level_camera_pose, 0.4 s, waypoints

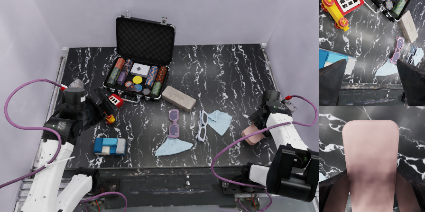R 423 899 409, 43 86 28, 54 0 -84, 70. L -215 738 404, 15 68 71, 83 -48 29, 87. Camera 965, -1 86 50, 100 2 0
R606725352543586528554500416070 L446684351515568571583452529087

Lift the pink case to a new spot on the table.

R603719365541587526555499417029
